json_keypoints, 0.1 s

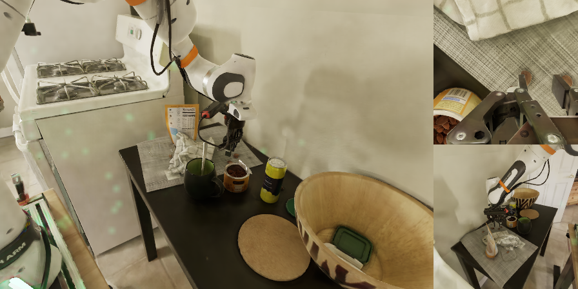R 645 24 52, -3 4 -100, 92 38 -1, 35. Camera 105 -426 519, 61 59 -53, 72 -70 5
{"arm": {"points": [648.4, 18.9, 171.8, 619.1, 13.1, 52.3, 670.3, 34.4, 51.6]}}

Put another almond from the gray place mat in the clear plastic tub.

{"arm": {"points": [635.2, 18.2, 159.3, 609.2, 8.2, 39.4, 660.9, 27.9, 39.3]}}
